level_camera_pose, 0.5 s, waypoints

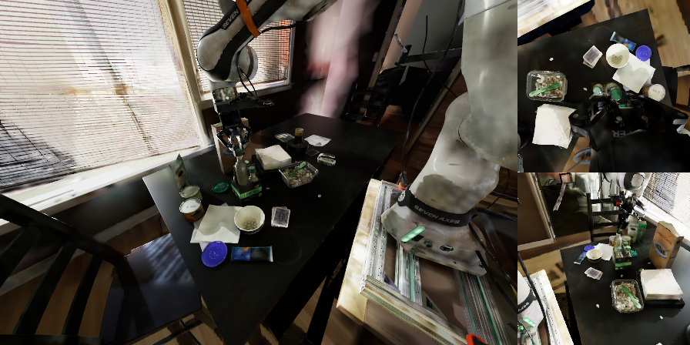R -88 283 517, 16 95 -27, -89 1 -46, 26. Camera 541, -2 59 80, 100 4 0
R478571379516595473411501454026

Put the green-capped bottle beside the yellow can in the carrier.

R477578380514595474412500453000
